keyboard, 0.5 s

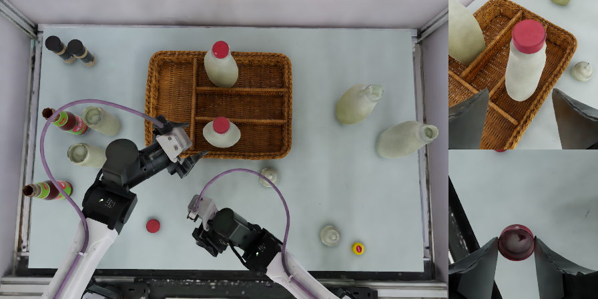R -58 953 -127, -75 66 3, 42 44 79, 37. L -68 785 108, 78 33 53, 56 -1 -83, 69. Camera 1008, 0 99 11, 100 0 0

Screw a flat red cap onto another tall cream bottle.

R> d29 r29 w22 k12 e7 j14 x11 L> a21 f21 s25 i7 e4 l5
